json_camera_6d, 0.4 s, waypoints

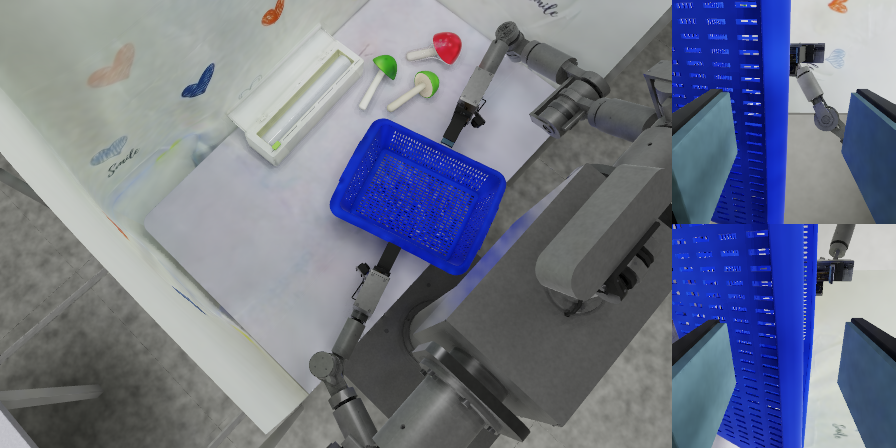R 267 -203 1222, -48 88 -1, -11 -8 -99, 44. L 122 64 1153, 46 -86 23, -1 -26 -97, 46. Camera 1234, 0 -27 -96
{"right": {"position": [0.267, -0.203, 1.222], "rotation": [0.870, 0.473, -0.137, -0.115, -0.075, -0.991], "gripper": 0.044}, "left": {"position": [0.122, 0.064, 1.153], "rotation": [-0.889, -0.442, 0.124, -0.005, -0.260, -0.966], "gripper": 0.046}}

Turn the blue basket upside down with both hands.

{"right": {"position": [0.258, -0.188, 1.221], "rotation": [0.875, 0.468, -0.127, -0.109, -0.065, -0.992], "gripper": 0.044}, "left": {"position": [0.134, 0.046, 1.159], "rotation": [-0.889, -0.441, 0.122, 0.003, -0.271, -0.963], "gripper": 0.044}}
